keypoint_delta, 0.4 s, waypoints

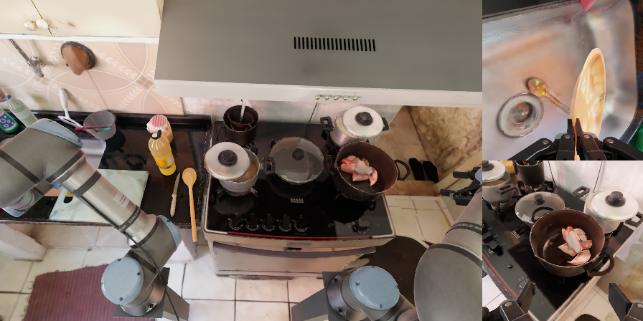R 648 728 406, -49 70 51, 72 0 69, 88. L -903 1045 642, -56 78 28, -73 -63 28, 4. Camera 1062, 2 83 55, 100 -2 0

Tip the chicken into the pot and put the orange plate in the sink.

R500500500 L498505502501502496494496498
